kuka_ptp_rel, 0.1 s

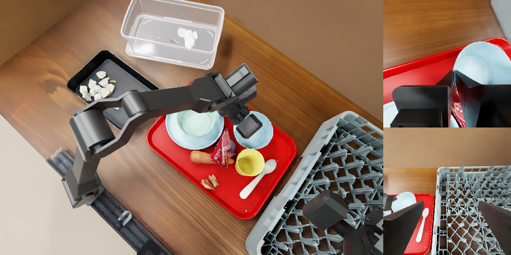R joints 1 69 73 -44 -1 0, 351 -240 294, 76 3 -64, 3 -100 -1, 86. L joints -19 119 84 -25 11 -8, 464 56 62, 41 -34 -85, -28 -93 23, 1. Camera 154 0 762, 24 19 -95, 65 -76 1

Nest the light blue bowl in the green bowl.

L: PTP_REL {A1 0.03, A2 0.09, A3 1.80, A4 -1.70, A5 0.01, A6 0.03}
L: GRIP(0.0)
